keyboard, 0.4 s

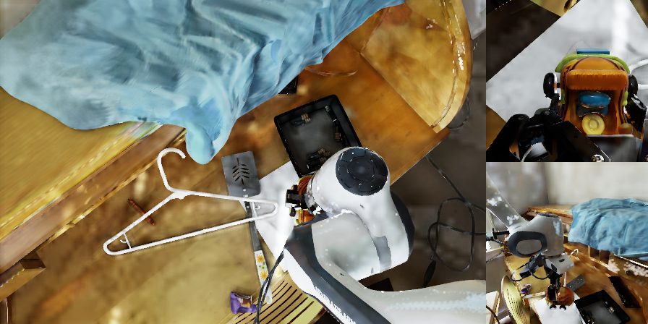R 154 855 102, -1 100 -2, -99 -1 12, 62. Camera 968, 0 97 23, 100 0 0

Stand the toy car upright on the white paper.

> a3 f35 s8 l1 x40
